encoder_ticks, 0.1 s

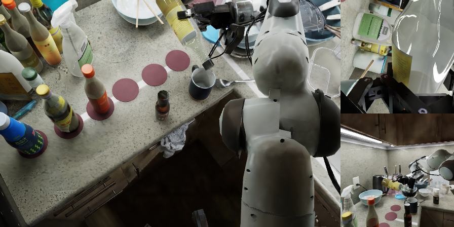R joints -3 65 -22 -55 95 65 -46, 716 106 209, -13 99 -7, -25 4 97, 67. Camera 156 201 853, 37 -8 -92, -4 -100 7
2016,2790,1798,1423,3124,2792,1525,67

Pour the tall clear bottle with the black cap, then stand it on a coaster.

2019,2783,1796,1415,3122,2796,1525,27
